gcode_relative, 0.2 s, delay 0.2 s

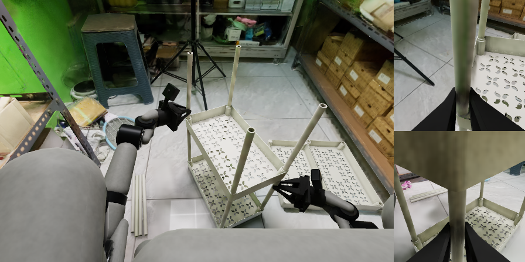R 381 -205 225, 36 93 -8, 93 -36 0, 14. L 606 94 354, 62 -73 -29, -76 -64 -2, 13. Base. Camera 64 62 808, 70 -1 -72, 0 -100 1

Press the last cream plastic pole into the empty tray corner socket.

T1 G91 G1 X0.5 Y-0.3 Z-0.1 A0.0 B0.1 C-0.1 S0.0
T2 G91 G1 X-1.0 Y0.4 Z-8.0 A-0.3 B0.4 C0.0 S0.0
